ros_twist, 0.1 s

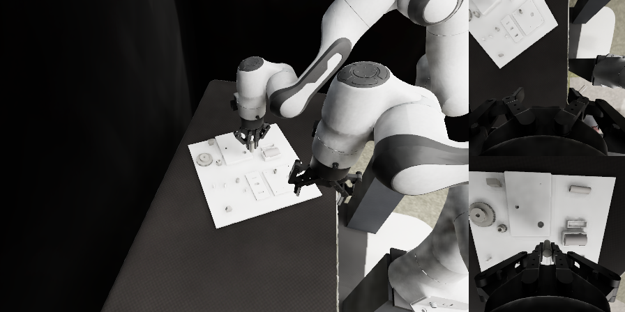R 550 -59 96, -5 -2 -100, -81 -59 5, 15. L 329 251 306, 0 -1 -100, -100 -1 0, 85. Camera 407 676 890, 18 -63 -75, -96 -27 0

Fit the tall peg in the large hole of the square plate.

right_twist: {linear: {x: -0.104, y: 0.042, z: 0.001}, angular: {x: -0.04, y: 0.09, z: 0.00}}
right_gripper: {position: 0.000}
left_twist: {linear: {x: 0.000, y: 0.000, z: 0.000}, angular: {x: 0.00, y: 0.00, z: 0.00}}
left_gripper: {position: 0.085}
